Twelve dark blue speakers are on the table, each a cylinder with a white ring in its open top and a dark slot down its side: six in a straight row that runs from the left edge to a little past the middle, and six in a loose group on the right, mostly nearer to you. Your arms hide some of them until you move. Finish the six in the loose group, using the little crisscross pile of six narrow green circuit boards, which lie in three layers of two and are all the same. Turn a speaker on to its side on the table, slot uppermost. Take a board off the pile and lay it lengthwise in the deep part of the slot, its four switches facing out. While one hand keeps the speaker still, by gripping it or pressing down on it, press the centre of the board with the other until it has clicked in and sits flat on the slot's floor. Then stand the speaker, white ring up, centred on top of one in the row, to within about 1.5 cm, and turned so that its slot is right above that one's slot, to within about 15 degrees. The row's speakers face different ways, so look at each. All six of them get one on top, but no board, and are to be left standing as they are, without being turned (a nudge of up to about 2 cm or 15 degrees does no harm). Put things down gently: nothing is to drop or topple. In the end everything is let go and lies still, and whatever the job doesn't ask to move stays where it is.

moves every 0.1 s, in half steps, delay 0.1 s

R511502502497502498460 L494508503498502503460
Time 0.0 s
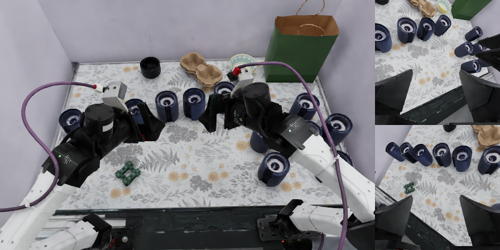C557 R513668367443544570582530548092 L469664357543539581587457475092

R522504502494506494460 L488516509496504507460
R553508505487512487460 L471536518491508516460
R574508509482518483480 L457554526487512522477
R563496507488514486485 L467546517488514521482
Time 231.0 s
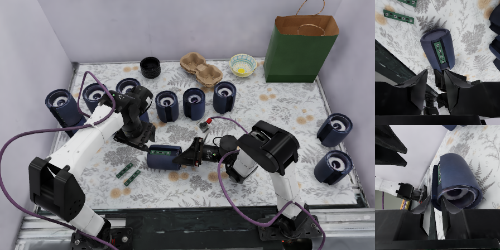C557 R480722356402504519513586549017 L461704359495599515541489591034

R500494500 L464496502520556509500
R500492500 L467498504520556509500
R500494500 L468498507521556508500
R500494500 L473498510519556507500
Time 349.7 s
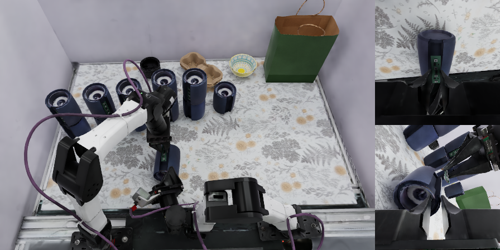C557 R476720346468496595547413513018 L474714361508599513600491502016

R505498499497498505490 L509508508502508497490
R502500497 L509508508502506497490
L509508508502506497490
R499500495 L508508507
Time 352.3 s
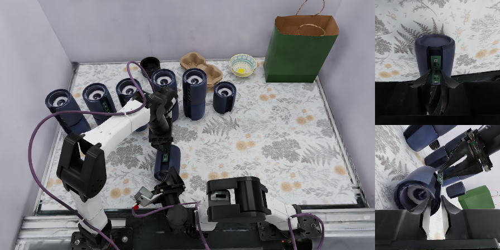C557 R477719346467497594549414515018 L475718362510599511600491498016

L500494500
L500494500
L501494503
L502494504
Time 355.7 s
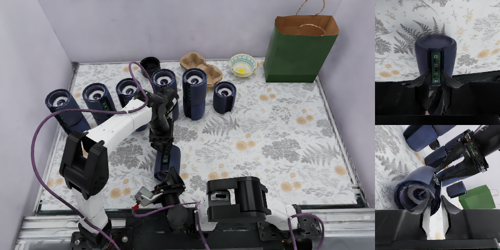C557 R477719346467497594550415515018 L475719362509599508600491498021

L502476501508500495500
L502478501506500497500
L502482501506500497500
L500488500
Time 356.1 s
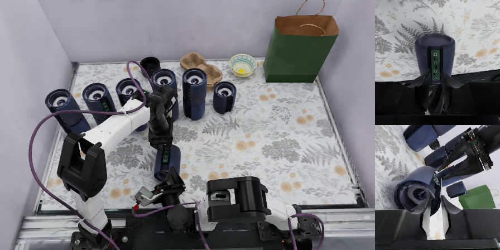C557 R477719346467497594550415515018 L475717362510599510600490498021

L501494498503500499479
L501500498500500500479
L501506498498500499488
L501506498
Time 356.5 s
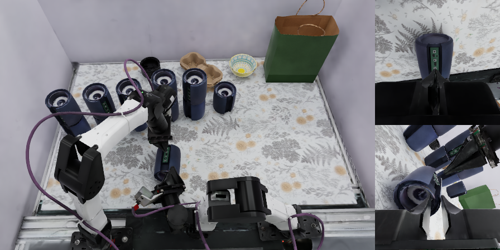C557 R477719346467497594550415515018 L475715362511599512599489498000

L501506498
L500506500
L500516500496500502500
L500524500492500505500
L499536497491500507500
L499546497488500509500
L499554497486500508500
L499558497486500508500
L499554497489500507500
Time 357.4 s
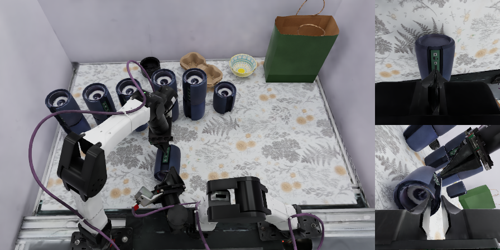C557 R477719346467497594550415515018 L475719362509599509600491498000

L499550495489500507500
L497542494491500507500
L497538494491500507500
L497536494491500507500
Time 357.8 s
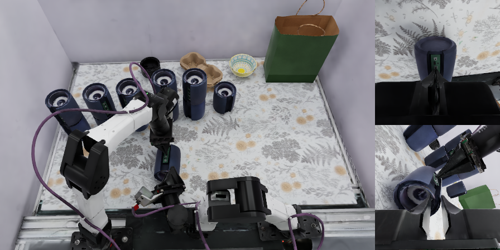C557 R477719346467497594550415515018 L475721362509599508600491498000

L498536492490500506500
L498536492490500506500
L498536492490500506500
L497524494494500503500
L499508495497500501500
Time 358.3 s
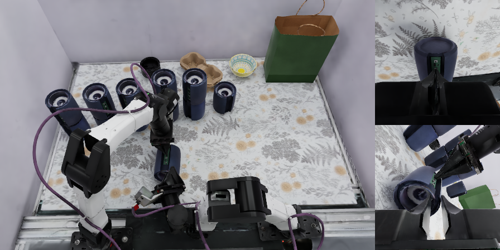C557 R477719346467497594550415515018 L475722362508599507600492498000

L498484496503500499500
L498464496508500495500
L499448497513500494518
L499432497517500491518
L500428496518500490516
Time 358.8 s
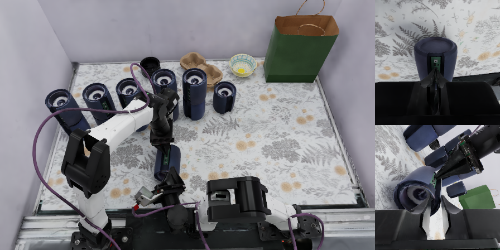C557 R477719346467497594550415515018 L475721362509599507600491498009

L498428496518500490500
L498442496514500492500
L498456496510500494500
L496464495508500495500
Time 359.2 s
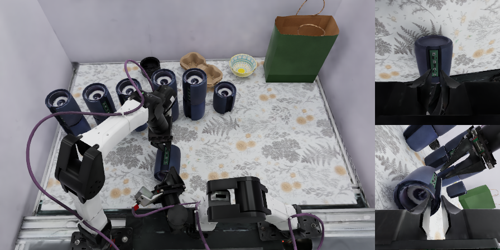C557 R477719346467497594550415515018 L475716363512598513599488498018

L496466495506500497500
L496466495506500497500
L499466495506500497500
L498468496506500497500
L499474497
L500486500
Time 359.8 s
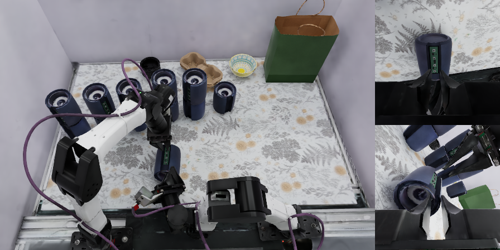C557 R477719346467497594550415515018 L475712362513598515599487497018

L501496503
L501500505
L501500505
L503500506
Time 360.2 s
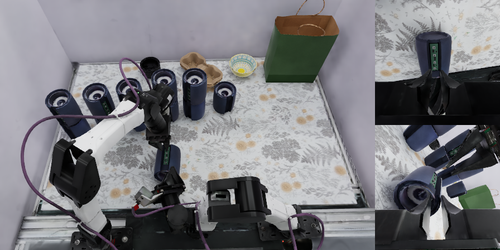C557 R477719346467497594550415515018 L474712361513598515599487497018

L501500505
L502502504
L501504503
L500506500
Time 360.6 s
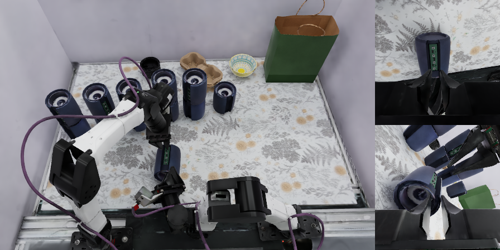C557 R477719346467497594550415515018 L475711362514598516599487497018

L499506502
L499506502
L496496491501500503516
L492486479502502504516
R500490500 L470472464506502506512
R500478500 L450458447509502508500
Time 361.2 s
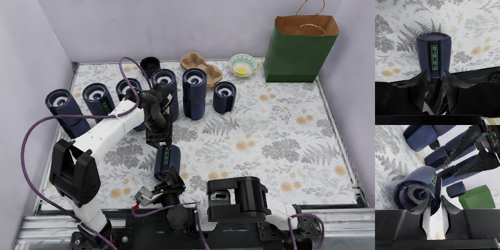C557 R477719346467497594550415515018 L474711362512598517599488497033

R500470500 L437452442511500509500
R502458501 L421460444509500508500
R502446501 L411478454505498508500
R502436501 L400494457500500507500
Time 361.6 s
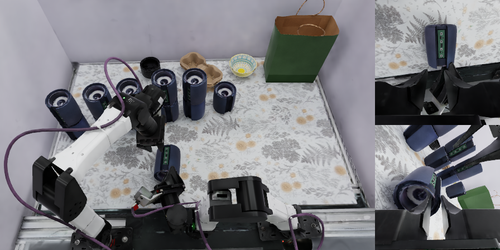C557 R477718346467497594549414515017 L467703355512596524599489497034

R502444501500502504484 L414502468498500508500
R505446503498504503485 L418500470499502506500
R508440507497506505485 L419498468500502504500
R511430509495508509490 L406500466
